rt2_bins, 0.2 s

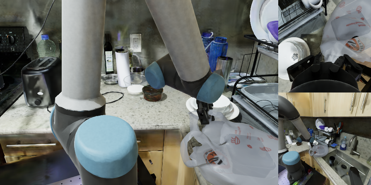R 270 -353 97, -14 -40 -91, -85 52 -10, 14. Camera -326 -21 511, 89 -11 -44, -13 -99 0

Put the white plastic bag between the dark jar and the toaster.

0 128 131 137 128 128 128 254
